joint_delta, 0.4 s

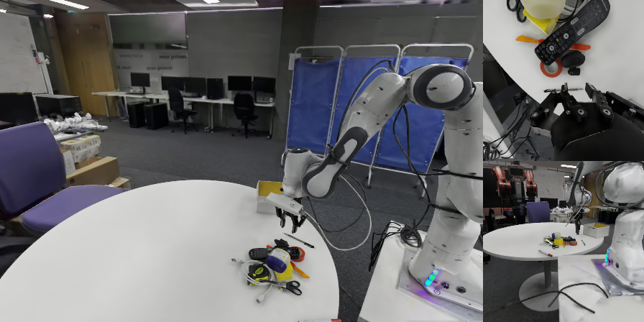R joints 16 17 0 -138 0 155 107, 480 134 77, 0 0 -100, 100 -3 0, 47. Camera 147 882 681, 58 -73 -37, -77 -63 4

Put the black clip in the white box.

R510580497524505555512499
